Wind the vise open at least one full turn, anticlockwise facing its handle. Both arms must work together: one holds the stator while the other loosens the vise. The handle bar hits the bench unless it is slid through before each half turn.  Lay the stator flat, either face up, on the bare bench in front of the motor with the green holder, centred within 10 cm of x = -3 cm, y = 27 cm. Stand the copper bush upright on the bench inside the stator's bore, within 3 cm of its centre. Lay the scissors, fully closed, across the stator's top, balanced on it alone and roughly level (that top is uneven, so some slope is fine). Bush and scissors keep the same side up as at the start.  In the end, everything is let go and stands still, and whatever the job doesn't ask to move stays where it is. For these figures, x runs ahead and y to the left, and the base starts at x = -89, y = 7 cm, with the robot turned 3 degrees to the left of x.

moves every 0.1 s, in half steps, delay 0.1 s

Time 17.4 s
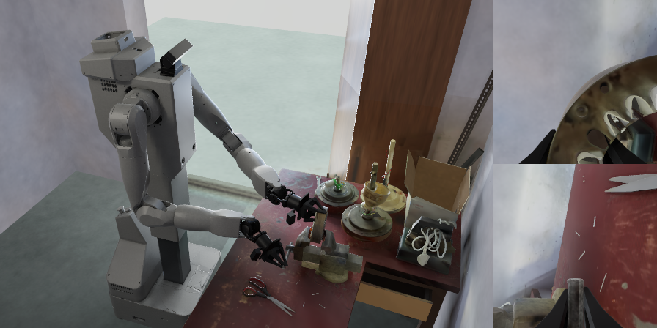C534 R540822545561525424455589494013e401805610 L576774561578503438497600500035e485778693 E500542

R508454504458496505490 L501492502
R509454508458496505490 L501492502
R509454510457494503490e501500502 L503494501
R511456513457494503490e501502510 L503494501
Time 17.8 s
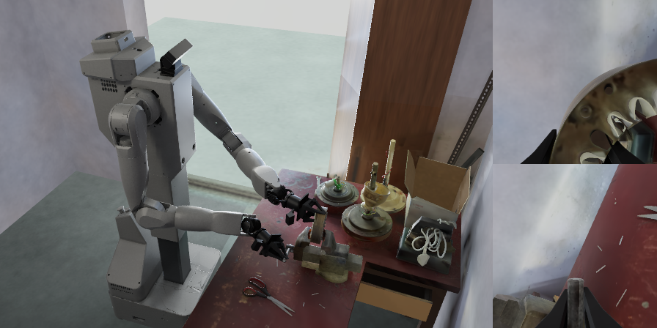C534 R540815547561509421452584473013e400805607 L576774561578502438498600501035e486778693 E500542

R513460521459492503490 L503494501
R513464527459490503490 L503494501e513492506
R512464525456488502490 L503494501e513492506
R513466527458488501490e497500505 L505492503
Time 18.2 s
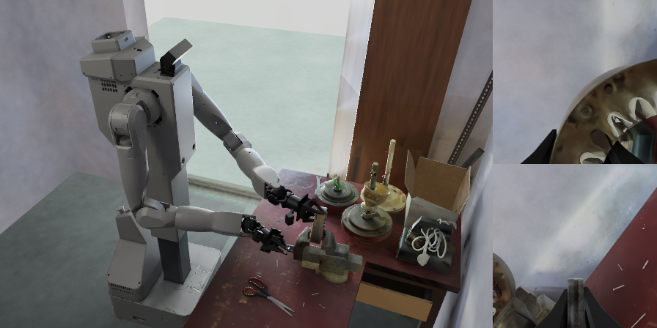C534 R542808550563488423452572450013e400805608 L575774561578502438498600501035e486778693 E500542

R513468527459488503490e500502513 L503496501
R513474534461488504490 L503496501
R514478536461486504490 L502496499
R514478536459484503490 L500496500
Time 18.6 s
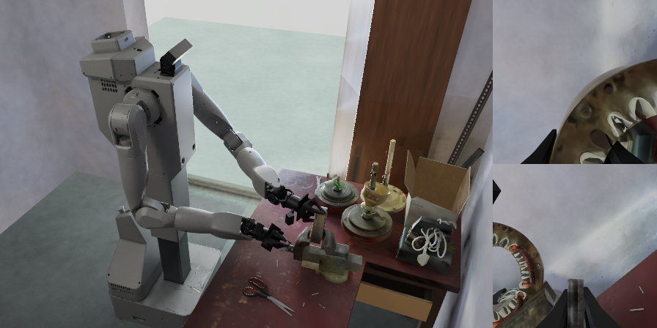C534 R543801556569468435456553427013e399805607 L575774561578502437498600501035e487778694 E500542

R514480536459484503490e498500492
R512484536461486504490e497500499
R513488540462486506490
R513490540465484507490
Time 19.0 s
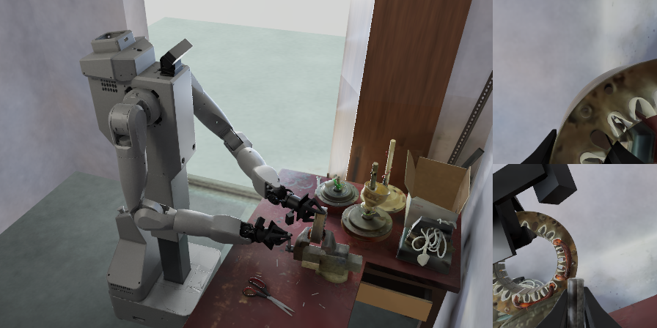C534 R545798563575456450462533414012e398805605 L575774561578502437498600501035e487778694 E500542

R510492539461482509490 Le509492503
R510494539461482509490e493496479 Le510492505
R510496539463484508490e496496482
R509502541465484509490
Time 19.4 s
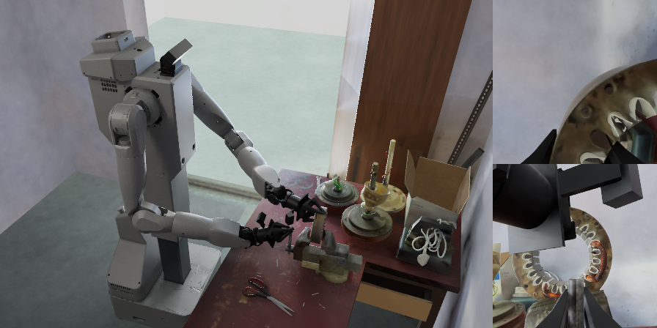C534 R548796570581450471471508405012e397804599 L575774561578502437498600501034e488777694 E500542

R509502541463482510490
R509506541461482510490
R508508539462482512490
R508512537463484514490
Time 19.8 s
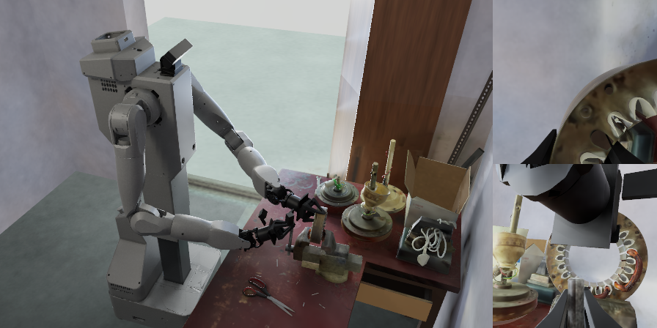C534 R550797578587452494482481403013e397802593 L575774561578502437498600501034e488777694 E500542

R508514537463484514490
R507516534465486515490
R506518532463486516490
R504522532463486516490
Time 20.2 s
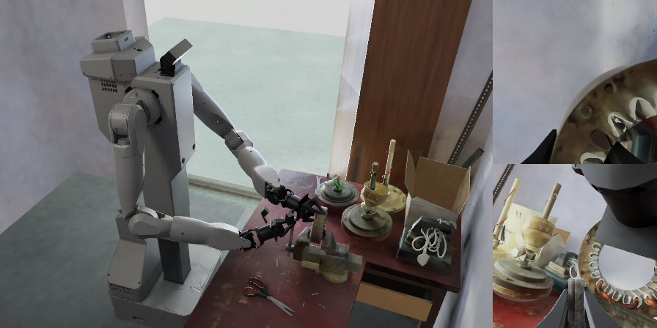C534 R552799585591460511493460409013e396801587 L575774561578502437498600501034e488777694 E500542

R504524530463486516490
R505524530464488518490
R505524528464488518490 Le509492503
R502526525463490516490 Le509492503
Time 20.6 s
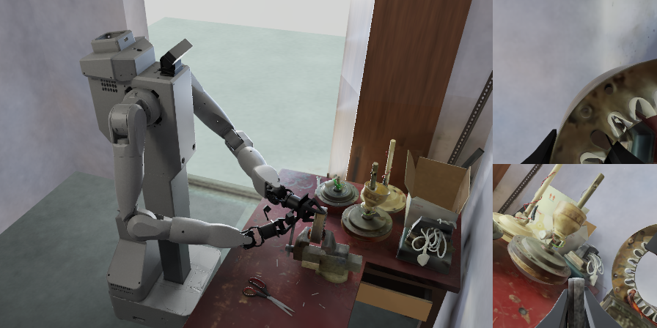C534 R554804592594476526507439421013e396798581 L575774561578502437498600500034e488777694 E500542

R502528525463490516490
R501530523463492516490
R502530520463492516490
R502532518463492516490
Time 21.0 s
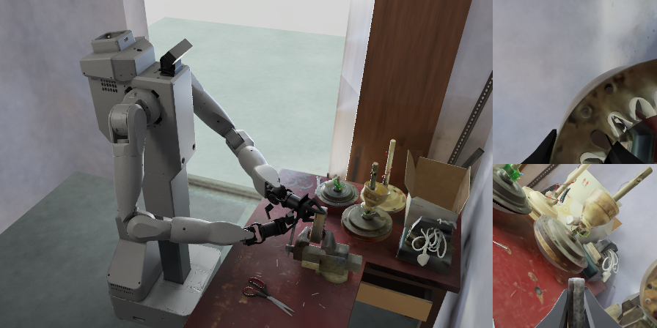C534 R556811597594498535520422441013e397795575 L575774561578502437498600501034e489776695 E500542

R501532516463494516490
R499534515461494517490
R499534515463494514490
R498536513462496512490e509492489
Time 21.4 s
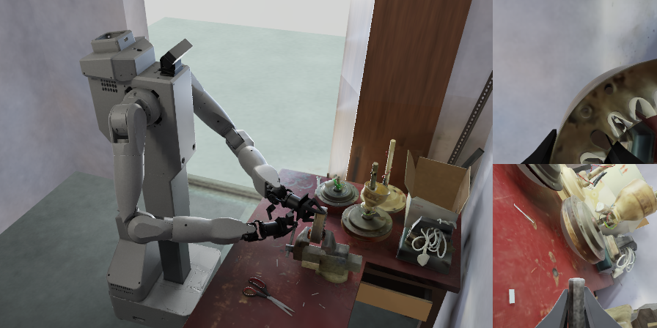C534 R556818599592516535530414459013e399793571 L575774561578502437498600501034e489776695 E500542

R498536513462496512490
R498532513466496511490
R497526511471496509490
R497522509477496507490
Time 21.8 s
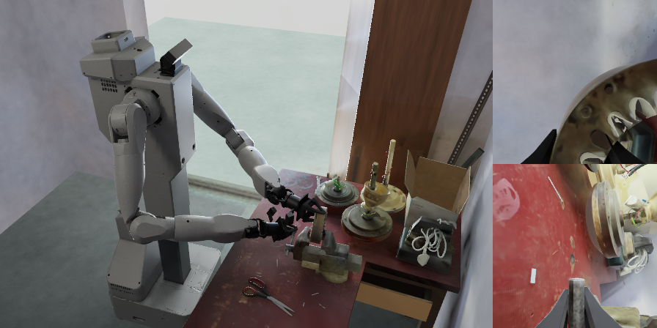C534 R556826600590532529538409481013e401792569 L575774561578502437498600501034e489776695 E500542

R497510509487496504490
R497508509488496502490
R497512509484496503490 Le509494503
R497514509482496504490 Le509492503
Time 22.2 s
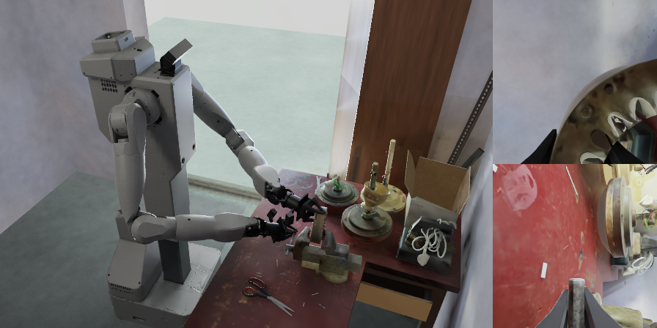C534 R556829600589538526541409490013e402791568 L575774561578502438498600500034e489776695 E500542

R498514507484496503490
R496514508484496503490
R497508509490496501490
R499504509494496500490
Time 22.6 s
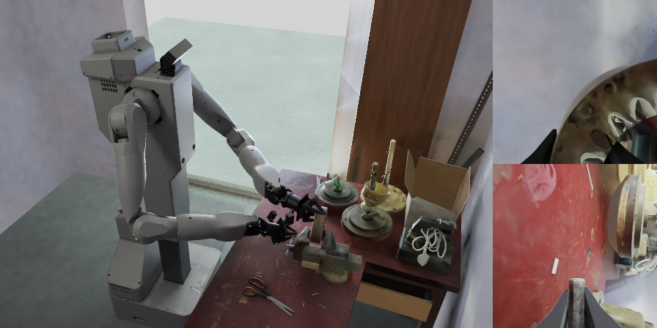C534 R556832599588543521544410500013e403791567 L575774561578502437498600501034e490775695 E500542

R497502509
R497500509
R497500511
R497500511
R497500509
R499500509
R499500509
R500502521499498498518 L500498500
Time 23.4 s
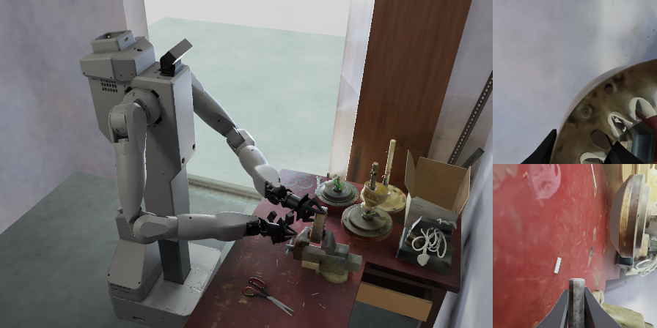C534 R556832599588543521544410501013e403791568 L575774561578502437498600501034e490775696 E500542

R505506534500498500518 L498496501
R507508542500504500515 L498496501499500498490
R514506537501510497500 L497494499
R515502527499512498500 L497494499
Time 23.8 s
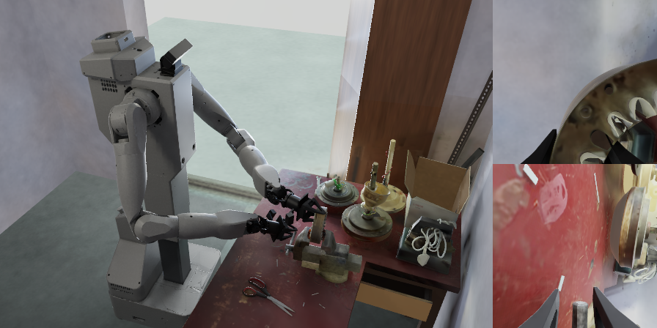C534 R557833605588543521543410504028e404792570 L575774561578502437498600501034e491775696 E500542

R512504519499512498500 L496494499
R508504512500512500500 L496492499
R507504508502510499500 L496492499497500499490
R507506508500510500500 L497492499
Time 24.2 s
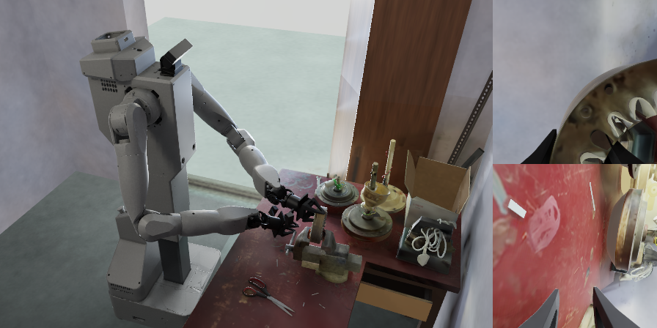C534 R559833610589542516542409504028e406794574 L575774561578502437498600501034e491775696 E500542

R507508508500510500500 L496492499
R506506511502510499500 L496492499
R504506505502508499500 L497492499
R503506497503506501500 L497492499
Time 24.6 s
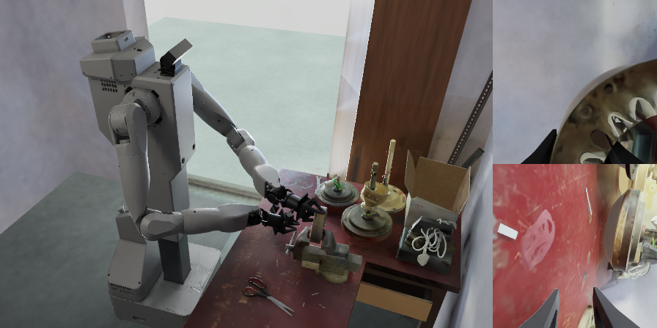C534 R560832613591540512540408503028e407795577 L575774562578501437498600500034e490775696 E500542

R502506493 L497492499
R501508491 L500494500
R499506490 L499494498
R499506490 L500494500
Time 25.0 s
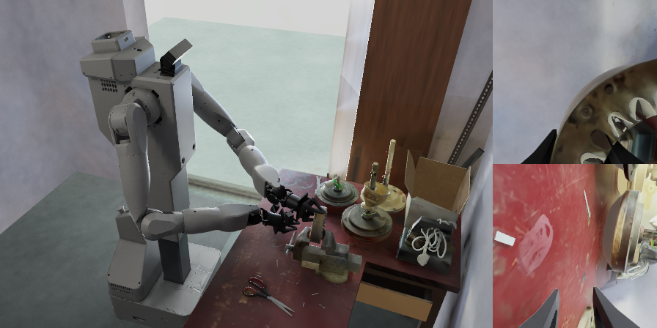C534 R560833613591540512540408503028e407795577 L575774562578501437498600500034e490776696 E500542

R500504494 L500496500
R501502496
hold
L503496501
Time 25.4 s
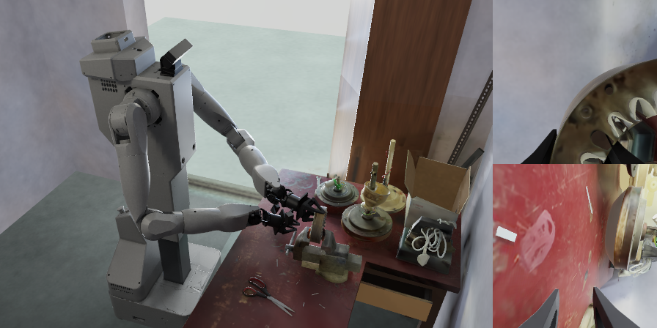C534 R560833613591541511541409502028e407795578 L575774562578502437498600500034e490776696 E500542

hold
R499498484495510497471
R496496470492520494471
R488494451494518496484
R479494442499510498500
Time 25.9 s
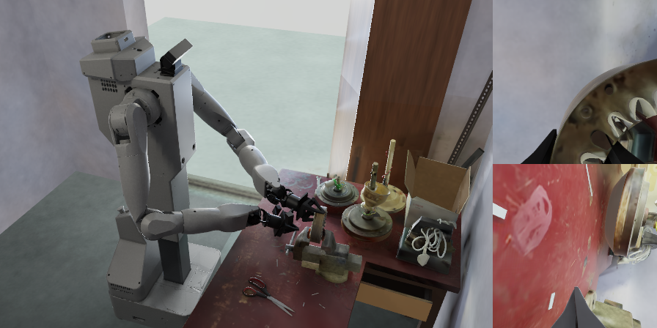C534 R560833608592539501539408501000e406795577 L575774562578502437498600500034e490776696 E500542

R483494455
R484492436497506499500
R483492421497508499500 L500496500499500498490
R487492433497508499500
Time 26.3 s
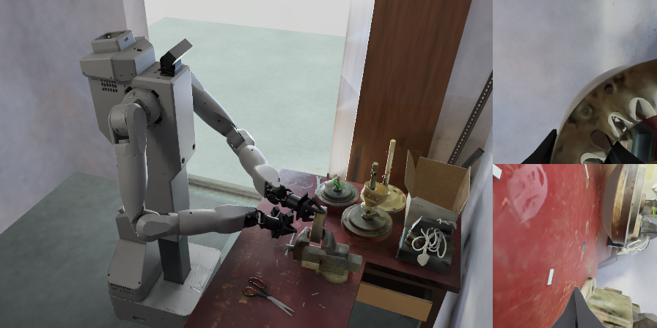C534 R557831601592538500538408498000e402795575 L575774562578502438498600500034e490776696 E500542

R487492427495508497500
R482494418497510499500
R486496431497508499500
R471496436496508499500
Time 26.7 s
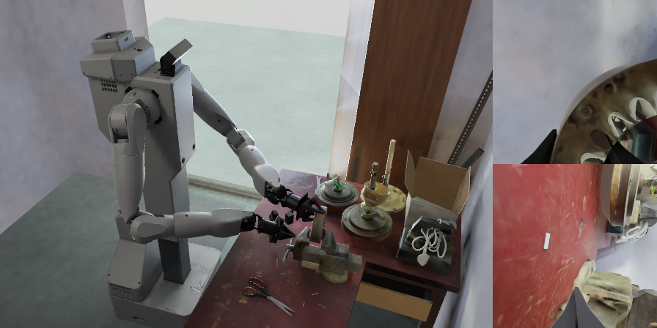C534 R554829592593536497536407497000e397793571 L575774562578501438498600500034e490776696 E500542

R453498446496508501500
R435498449498508501500
R420510461497506503500
R431516482499504504500
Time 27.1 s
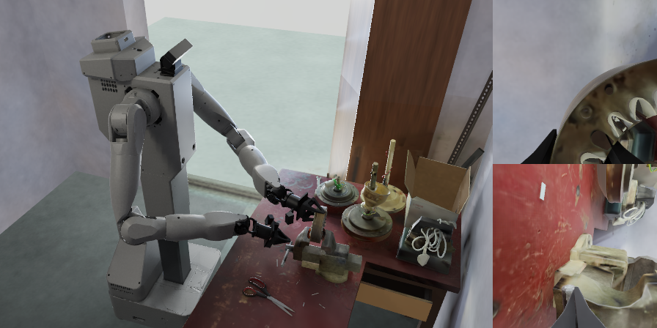C534 R546827583593536492536407497000e391791567 L575774562578501438498600500034e490776696 E500542

R454510467500504506500
R471504444502506506500
R480498426499506504500
R481496414497508505500
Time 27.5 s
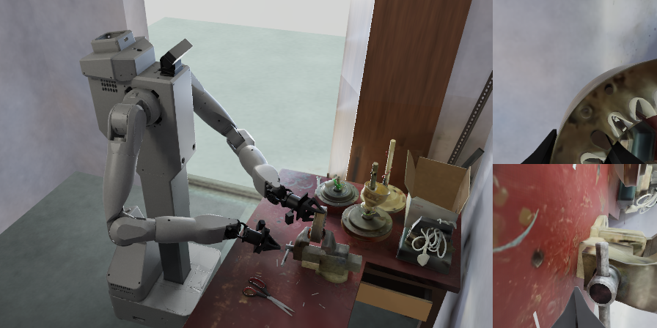C534 R537830576591540489539408495000e382789563 L575774562578501438498600500034e490776696 E500542

R477504423500506506500 L500496500
R477506430500506506500
R485512429501506508500
R497508425501506508500
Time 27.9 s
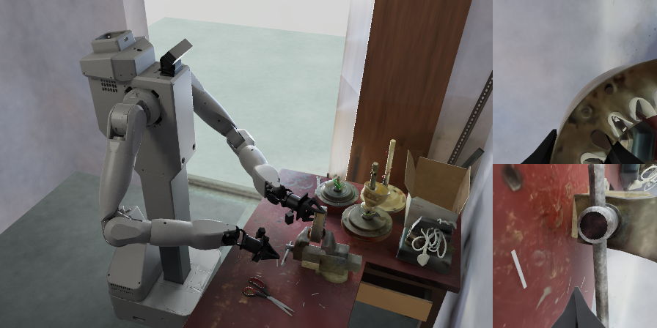C534 R535829560589542484541409493000e380785558 L575774562578501438498600500034e490776696 E500542

R506502435499504504500
R534496455
R562490471
R562486482
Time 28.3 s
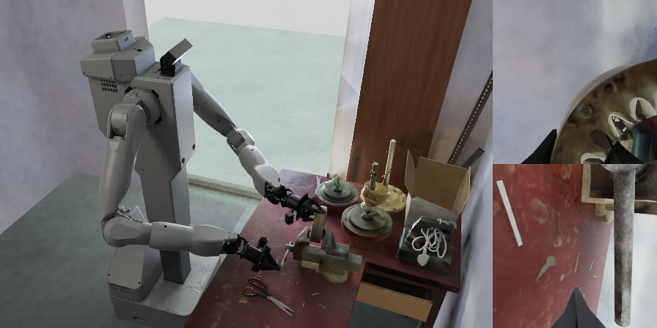C534 R536831548587546481545411491000e382784556 L575774562578501438499600500034e490776697 E500542

R543460503496498482500
R524440509494498468500 L499496498
R516424516493498458500 L499496498499500498490
R514416525493496458500
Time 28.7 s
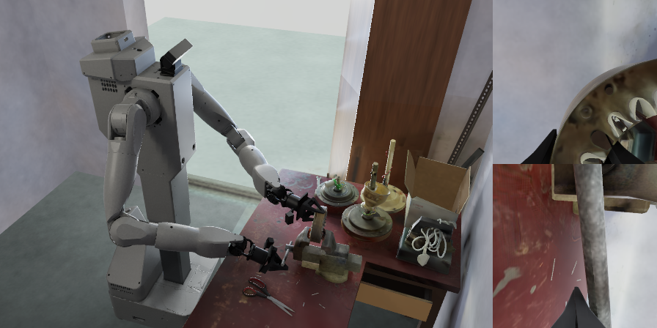C534 R542827547592534479533406493000e386786559 L575774562578501438499600500034e491776697 E500542

R521404537490494457500 L497496499
R522406550492492456500
R519430540496494470500
R520438548498494473500
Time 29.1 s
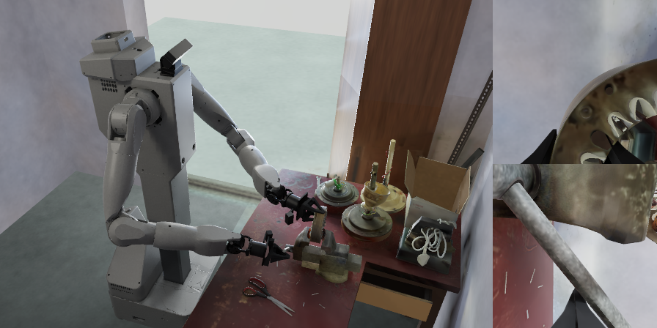C534 R545814553598509480509400499000e385788562 L575774562578501438499600501034e491776697 E500542

R521436558495492472500
R518446549496492476500
R521450558498492480500
R525452570496490480500
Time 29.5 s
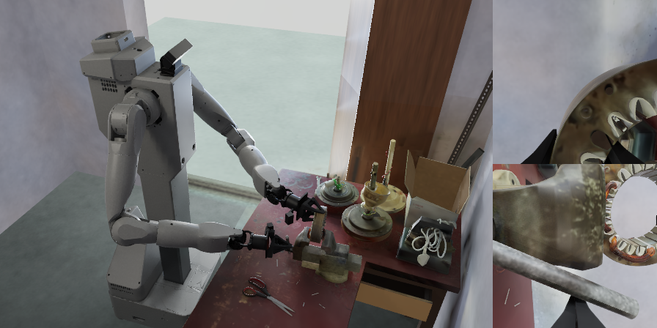C534 R547808560598497482498400501000e386791566 L575774562578501438499600500034e491776697 E500542

R522458562498492482500
R523468572500490487500
R525478578499490492500 L499496498
R520482563500490494500
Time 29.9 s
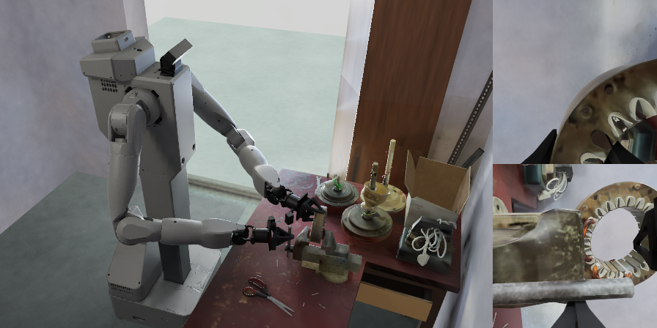C534 R550804569598491485491400503000e389793569 L575774562578501438499600500034e491776697 E500542

R521494571502490499500
R520506575501490504500
R518502561501490502500
R517516566501490508500
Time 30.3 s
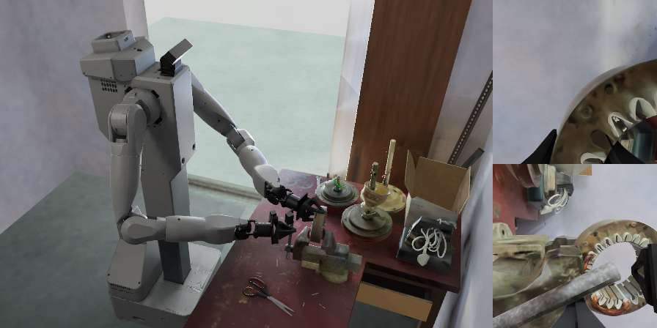C534 R553805579599491489492400502000e392794572 L575774562578501438499600500034e490776697 E500542

R517534566501490516500
R513528553502492514500
R512538551502494518500 L500496500
R511554547502494527500
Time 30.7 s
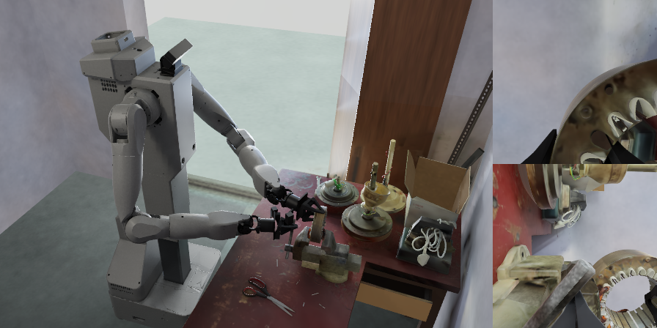C534 R555810588600500493500400501000e395795574 L575774562578501438499600500034e490776697 E500542

R509546539501494523500
R505546530501496523500
R505550522502496527500
R502556520502496527500
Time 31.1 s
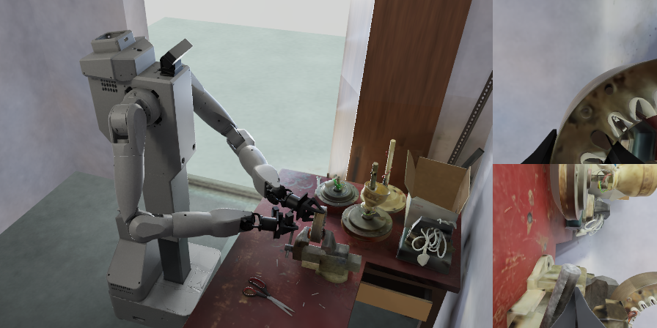C534 R557818594599516495516401501000e398795575 L575774562578501438499600500034e490776697 E500542

R500546513501498523500 L500496500497500499490
R500538506500498519500
R499534504501498516500 Le508494504
R497530503502500514500 Le508494504
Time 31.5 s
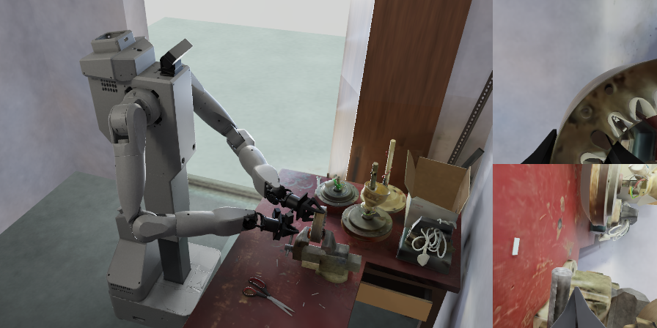C534 R558825595596529496529404500000e401795574 L575774563578500438499600500034e490776697 E500542

R496528501502500512500
R496526501499500511500
R496528501500498513500
R496530501501498515500
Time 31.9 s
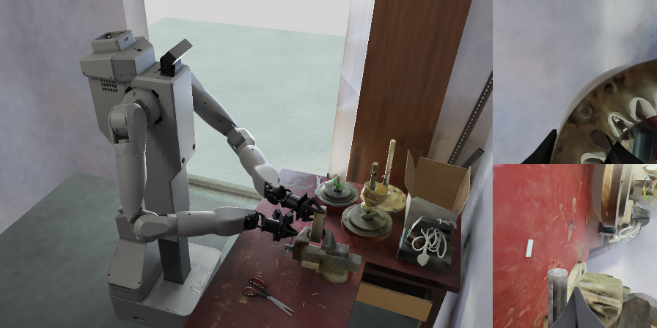C534 R558828595593536496536407500000e402794574 L575774563578500438500600500034e491775697 E500542

R496530499500500513500
R496524499501500508500
R496518499500500506500
R494514500
